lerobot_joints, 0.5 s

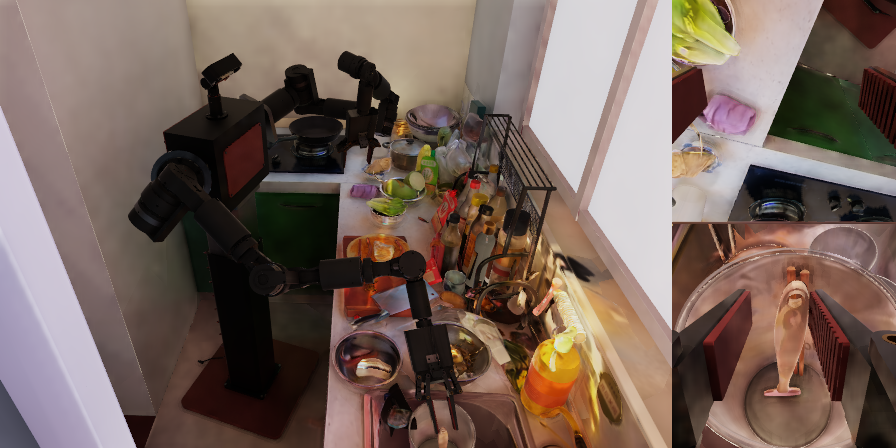R joints -36 63 80 -51 -3 85 82, 781 -531 87, 41 -61 -68, -88 -45 -14, 35. L joints -4 71 -50 -91 -108 134 -55, 312 237 277, -14 19 -97, -79 -61 0, 85. Camera 781 -1239 1084, -28 77 -56, 94 35 0
{"right_j1.pos": -36.2, "right_j2.pos": 63.0, "right_j3.pos": 79.8, "right_j4.pos": -50.9, "right_j5.pos": -3.3, "right_j6.pos": 85.0, "right_j7.pos": 82.0, "right_grip.pos": 41, "left_j1.pos": -4.4, "left_j2.pos": 71.4, "left_j3.pos": -50.1, "left_j4.pos": -91.2, "left_j5.pos": -107.5, "left_j6.pos": 133.6, "left_j7.pos": -55.2, "left_grip.pos": 99}

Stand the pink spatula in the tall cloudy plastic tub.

{"right_j1.pos": -33.5, "right_j2.pos": 61.4, "right_j3.pos": 79.3, "right_j4.pos": -61.3, "right_j5.pos": -2.2, "right_j6.pos": 97.6, "right_j7.pos": 79.6, "right_grip.pos": 90, "left_j1.pos": -4.4, "left_j2.pos": 71.4, "left_j3.pos": -50.1, "left_j4.pos": -91.2, "left_j5.pos": -107.5, "left_j6.pos": 133.6, "left_j7.pos": -55.2, "left_grip.pos": 100}
